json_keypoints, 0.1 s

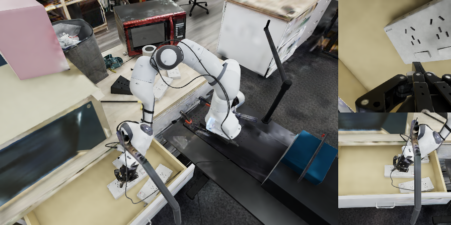R 654 -111 -94, 62 1 -79, -66 55 -51, 0. Camera 760 334 921, -47 -46 -76, -70 71 0
{"arm": {"points": [580.2, -112.9, 0.1, 660.7, -116.9, -89.3, 647.5, -105.9, -99.5]}}

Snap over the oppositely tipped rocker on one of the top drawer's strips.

{"arm": {"points": [579.9, -112.9, -1.1, 660.2, -116.8, -90.7, 646.8, -105.6, -101.0]}}
